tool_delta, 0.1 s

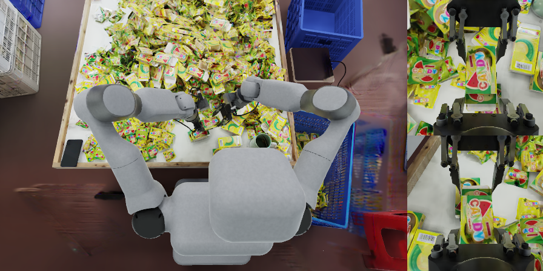R 58 1139 435, -48 86 -17, -34 0 94, 55. L -10 1123 410, 24 97 8, 34 -1 -94, 57. Camera 1214, 0 95 30, 100 0 0

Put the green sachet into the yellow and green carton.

R500500500500500500459 L498501496500500501501
